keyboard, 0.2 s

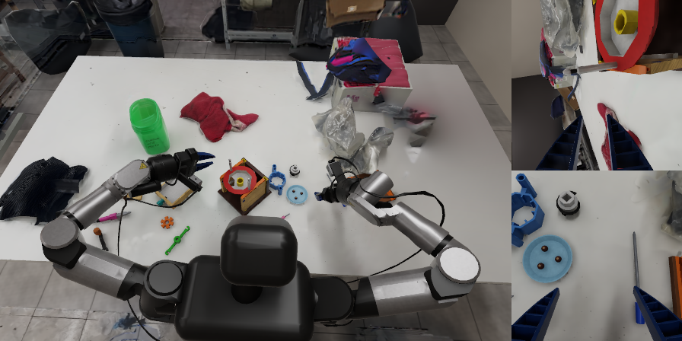R 270 952 537, -18 83 53, 94 -2 34, 83. L -171 865 622, 75 43 50, -34 90 -25, 27. Camera 1051, 0 83 55, 100 0 0

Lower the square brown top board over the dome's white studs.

R> d11 f3 w1 i1
